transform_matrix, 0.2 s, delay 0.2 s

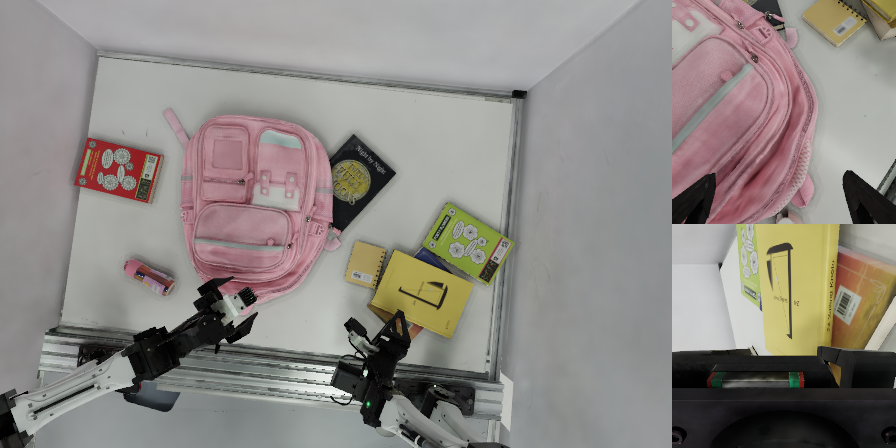R 187 -278 90, 83 -25 -51, -48 18 -86, 60. L 209 87 140, 44 -44 -78, -77 -63 -8, 96. Camera 357 -126 1174, 4 1 -100, 10 -99 -1
right matrix: -0.305 -0.475 0.825 0.187 -0.952 0.184 -0.245 -0.278 -0.035 -0.860 -0.508 0.090; gripper: 0.060
left matrix: 0.457 -0.774 0.438 0.209 -0.640 -0.628 -0.443 0.087 0.618 -0.078 -0.783 0.140; gripper: 0.096

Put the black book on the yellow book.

right matrix: -0.329 -0.552 0.766 0.171 -0.944 0.181 -0.274 -0.288 0.013 -0.814 -0.581 0.119
left matrix: 0.457 -0.774 0.438 0.209 -0.640 -0.628 -0.443 0.087 0.618 -0.077 -0.782 0.140
